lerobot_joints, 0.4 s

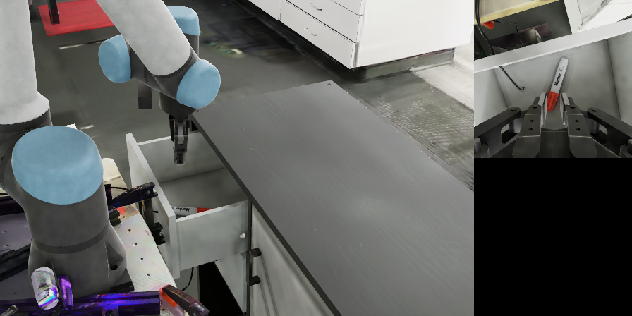R joints -159 -84 144 -147 -89 217, 259 249 353, -5 1 -100, 28 96 -1, 18. Camera -57 -726 1023, 35 76 -56, 91 -42 0
{"j1.pos": -159.1, "j2.pos": -84.5, "j3.pos": 143.7, "j4.pos": -146.9, "j5.pos": -88.7, "j6.pos": 217.3, "grip.pos": 21}

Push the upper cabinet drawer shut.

{"j1.pos": -156.8, "j2.pos": -93.7, "j3.pos": 146.2, "j4.pos": -140.4, "j5.pos": -89.1, "j6.pos": 211.1, "grip.pos": 10}
